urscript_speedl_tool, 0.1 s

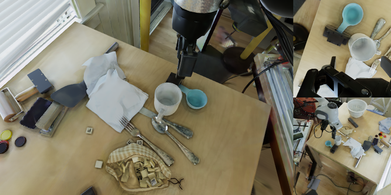R 85 335 269, 0 100 -1, -7 -1 -100, 88. Camera 535, 0 89 45, 100 0 0

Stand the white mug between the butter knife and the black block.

speedl(in_tool([-0.017, -0.006, -0.002, 0.00, 0.00, 0.00]), a=5)
rq_move(1)
